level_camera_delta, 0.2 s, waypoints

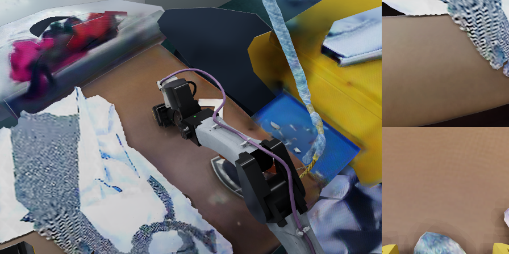R -67 792 626, -35 60 72, 90 0 44, 50. L -282 499 101, -16 88 44, 93 -1 36, 93. Camera 805, 0 82 57, 100 0 0

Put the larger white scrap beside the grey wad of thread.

R500494500500500500501 L500500500
